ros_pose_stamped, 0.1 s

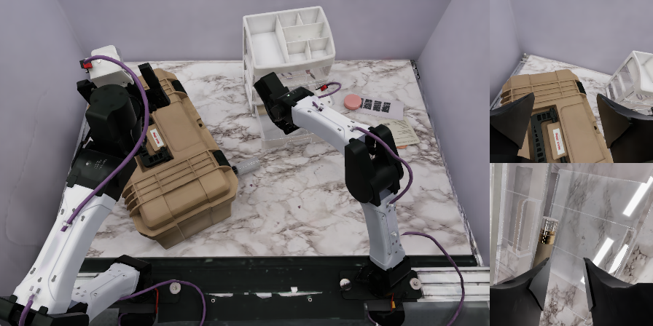R 476 -102 92, 59 -40 -70, -80 -43 -42, 44. L 343 264 384, 98 16 -8, 17 -97 18, 87. Camera -165 41 952, 49 -1 -87, -2 -100 0
right_pose: {position: {x: 0.4758, y: -0.1016, z: 0.0917}, orientation: {x: -0.754, y: 0.532, z: -0.386, w: 0.008}}
right_gripper: {position: 0.0439}
left_pose: {position: {x: 0.3434, y: 0.2640, z: 0.3843}, orientation: {x: 0.725, y: 0.126, z: 0.677, w: 0.010}}
left_gripper: {position: 0.0870}

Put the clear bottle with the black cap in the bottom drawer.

right_pose: {position: {x: 0.4764, y: -0.0778, z: 0.1171}, orientation: {x: -0.798, y: 0.429, z: -0.415, w: 0.079}}
right_gripper: {position: 0.0434}
left_pose: {position: {x: 0.3434, y: 0.2642, z: 0.3844}, orientation: {x: 0.725, y: 0.126, z: 0.677, w: 0.010}}
